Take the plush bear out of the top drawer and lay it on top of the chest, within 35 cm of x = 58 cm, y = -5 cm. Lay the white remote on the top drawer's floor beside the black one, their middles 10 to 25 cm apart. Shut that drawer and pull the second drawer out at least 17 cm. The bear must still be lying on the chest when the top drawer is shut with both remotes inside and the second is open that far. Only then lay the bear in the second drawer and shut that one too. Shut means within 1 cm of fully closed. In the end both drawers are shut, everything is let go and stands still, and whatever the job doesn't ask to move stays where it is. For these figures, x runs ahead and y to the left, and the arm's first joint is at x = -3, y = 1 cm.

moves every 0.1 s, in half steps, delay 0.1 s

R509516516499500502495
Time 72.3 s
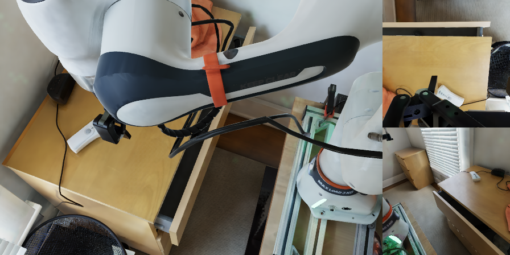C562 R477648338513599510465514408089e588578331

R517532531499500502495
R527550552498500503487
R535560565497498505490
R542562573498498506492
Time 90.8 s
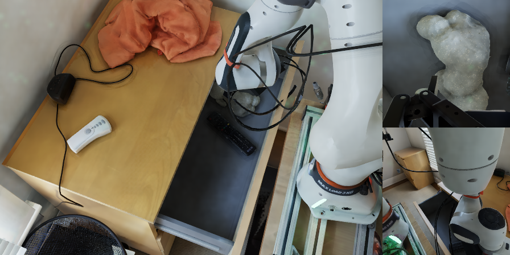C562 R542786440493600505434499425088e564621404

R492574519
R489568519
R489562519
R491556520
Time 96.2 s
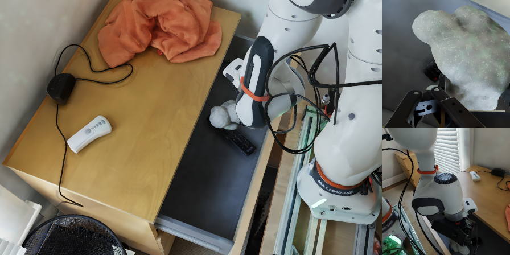C562 R541760403495600505505505400069e563594376

R507366466502468494490
R499374466500462493490
R467394467498470496490
R438412470498480499490
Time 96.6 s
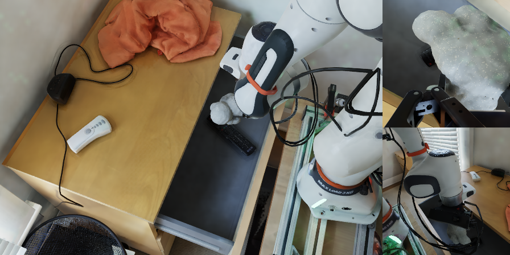C562 R539743401497600504523505403069e574582355

R423432471498488503490
R440454478496494502490
R435470482
R427480486494502501490
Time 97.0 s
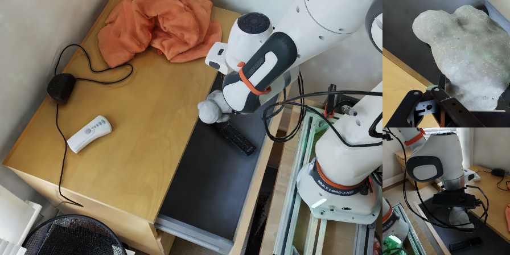C562 R529735398496600504532505405069e578579345

R413484486492502502490
R427490486492502502490
R421494487490502500490
R417498487490504500490
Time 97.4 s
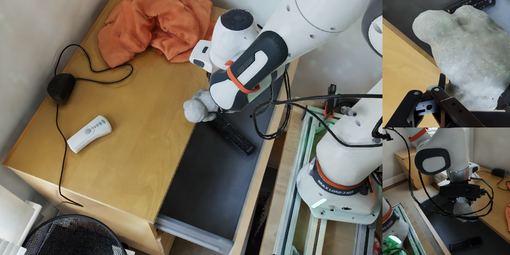C562 R518732398494600504534505406069e576580346

R405496486490504500490
R421498485491502499490
R420498486491502499490
R416498488491502499490
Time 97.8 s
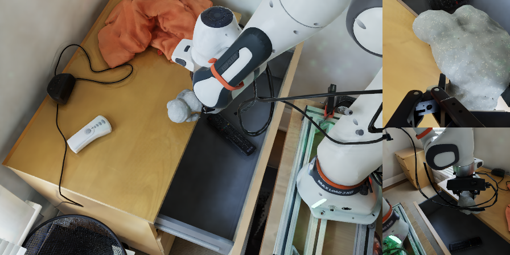C562 R506732397492600501534504406069e571581350

R407496490493500500490
R425496490494500498490
R423500489492500497490
R420502489492502497490
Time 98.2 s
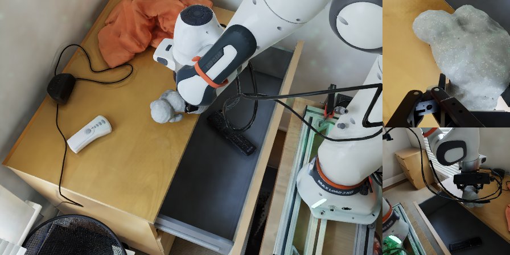C562 R494732397491600500536503407069e566583354

R415502490492502497490
R425502490492502497490
R449518489494502498490
R472530491495502497490
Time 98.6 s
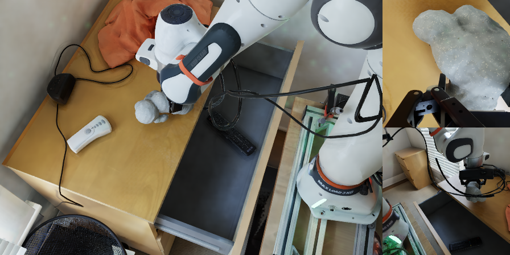C562 R483732396490599498536502407069e561586358

R487536491496502495490
R490534493
R489528498
R488520499
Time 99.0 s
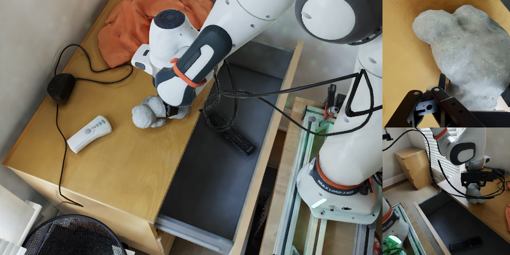C562 R481738395492600495537499407069e558589362

R492516502
R493514500
R494514501
R496514499
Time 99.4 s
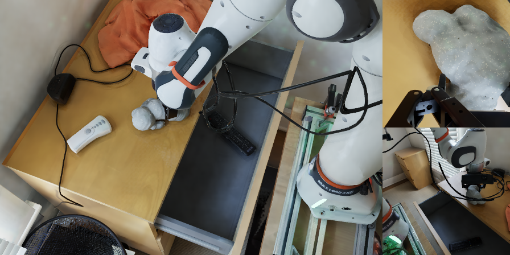C562 R480741395492600495537498407069e555591364

R496510499
R496508499
R496506499500504500520
R496506499500504500520
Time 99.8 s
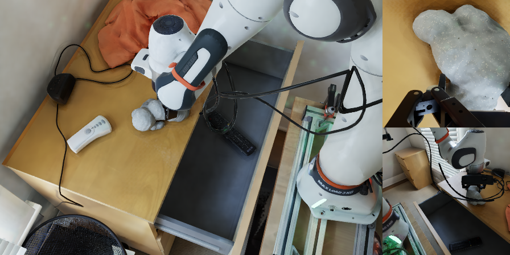C562 R480742395492600495537499407069e555591365

R497506498500504500520
R497504498500504500513
hold
R498496499
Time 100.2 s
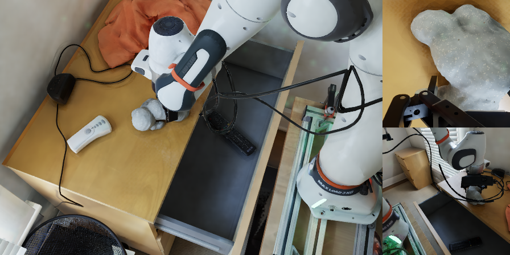C562 R480743395491600495536499407089e554592365

R498496499
R500496500
R503496499
R503496499
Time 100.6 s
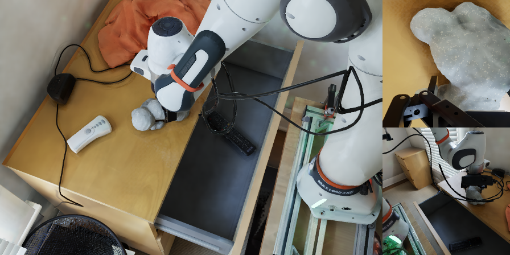C562 R479743395491600496535499406089e554592365

R503496499
R503496499
R503496499
R503496499
R503496499
R503496499
R503496499
R503496499
R503498499
R504498498
R504500498
R504500498
R504500498
R504500498
R504500498
R504500498
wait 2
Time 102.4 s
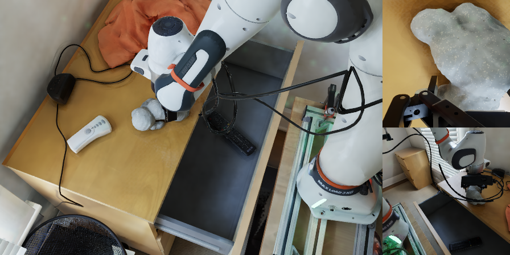C562 R480743395491600496535499406089e554592364

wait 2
R502482501
R503464502
R506430502
R509402501
R482406490501492498500
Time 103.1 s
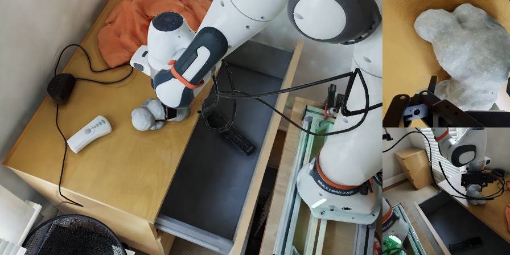C562 R480738396491600496534499406089e557590362

R457422478502486497500
R446448473502486497500
R425474471502484497500
R414492473503484495500
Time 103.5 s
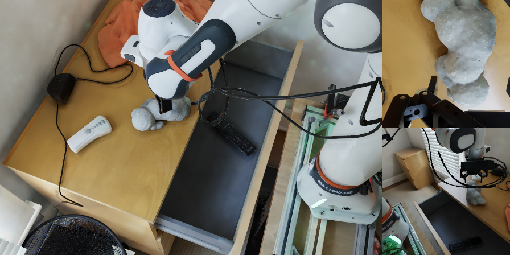C562 R475725393492600496539500408089e561586356

R403502475502484494500
R394510474502484494500
R389516475502484494500
R388520476502484494500
